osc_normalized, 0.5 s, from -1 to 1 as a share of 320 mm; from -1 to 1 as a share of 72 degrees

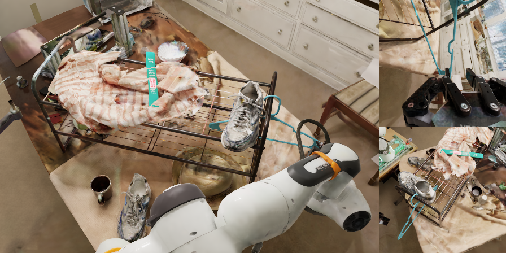R 656 -360 301, 83 35 -43, 53 -25 81, 40. Camera -111 -265 1245, 57 26 -78, 42 -91 0

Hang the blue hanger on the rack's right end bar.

done
